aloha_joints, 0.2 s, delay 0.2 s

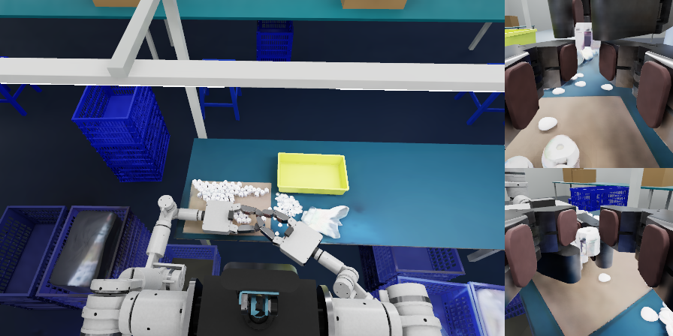R joints 85 -73 48 112 48 -14 142, 458 1 105, 59 80 -9, 80 -59 -5, 25. L joints -104 -94 92 -73 -86 90 93, 450 -16 69, -4 -100 0, -100 4 -3, 31. Camera -89 2 1332, 55 3 -83, 4 -100 -1
[-1.823, -1.637, 1.601, -1.279, -1.509, 1.572, 1.615, 0.31, 1.475, -1.272, 0.833, 1.950, 0.833, -0.245, 2.474, 0.25]

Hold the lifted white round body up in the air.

[-1.823, -1.637, 1.602, -1.279, -1.510, 1.571, 1.615, 0.25, 1.483, -1.261, 0.817, 1.945, 0.802, -0.228, 2.512, 0.25]
